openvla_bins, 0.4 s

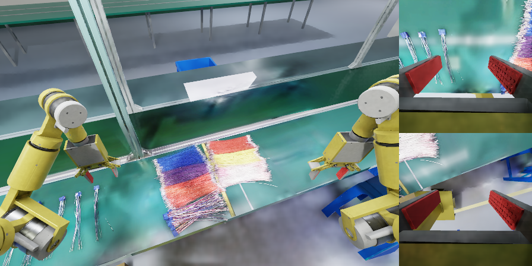R 432 153 655, 1 71 70, 100 0 -1, 83. L -357 168 715, 0 71 70, 95 -21 21, 80. Base. Camera 764, -1 -71 -71

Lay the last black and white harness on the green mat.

128 128 128 128 128 128 255 135 123 125 128 129 127 255 128 128 128
